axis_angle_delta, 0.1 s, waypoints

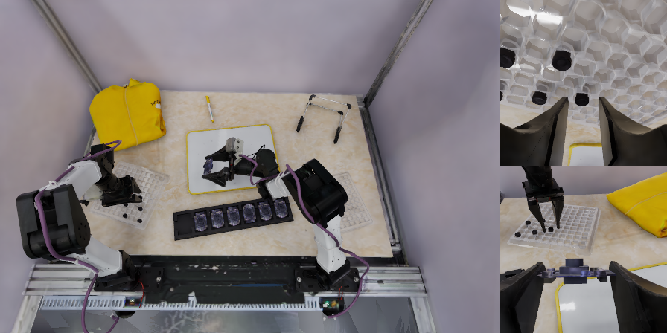R 325 75 147, 8 99 11, 100 -8 -1, 64. L 267 331 27, 0 -1 -100, 97 24 0, 30. Camera -82 -48 931, 46 -2 -89, 0 -100 2

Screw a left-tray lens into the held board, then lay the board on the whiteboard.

right position: -0.1 0.0 0.0; rotation: -0.32 -0.71 -0.63 0.3; gripper: 2.3
left position: 0.2 0.0 0.0; rotation: -0.25 -0.26 -0.93 0.8; gripper: 0.0
